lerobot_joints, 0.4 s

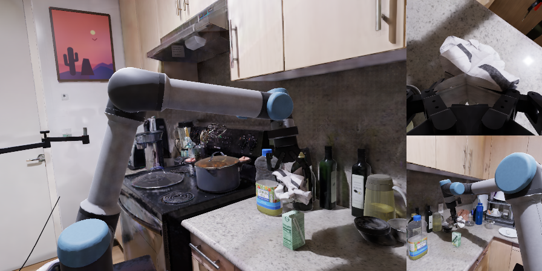R joints -190 -70 80 -98 -108 125, 620 -51 221, -9 -29 -95, -71 69 -14, 71. Camera 30 -668 473, 42 90 -11, 90 -42 -7
{"j1.pos": -190.2, "j2.pos": -70.4, "j3.pos": 80.3, "j4.pos": -97.6, "j5.pos": -107.6, "j6.pos": 125.4, "grip.pos": 83}

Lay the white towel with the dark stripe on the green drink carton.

{"j1.pos": -190.2, "j2.pos": -70.7, "j3.pos": 80.3, "j4.pos": -97.7, "j5.pos": -107.7, "j6.pos": 125.3, "grip.pos": 80}
